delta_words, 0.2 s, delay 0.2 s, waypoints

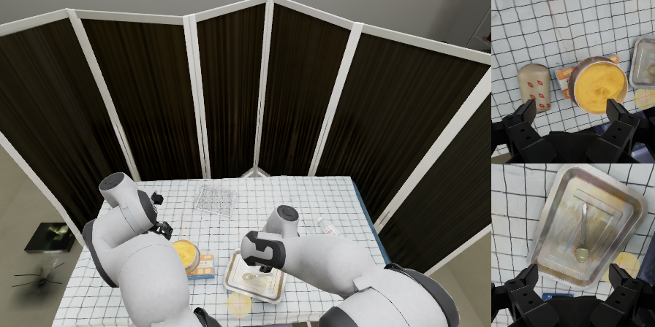R 87 991 441, -19 98 0, 16 3 -99, 85. L -292 867 463, 15 99 4, 97 -14 -18, 85. Camera 1133, 2 72 69, 100 -3 0

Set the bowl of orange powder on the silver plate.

R right 9 up 3 near 15 tipnear 1 tipright 1 close 1 L left 8 up 6 near 7 tipnear 2 cw 1 open 1
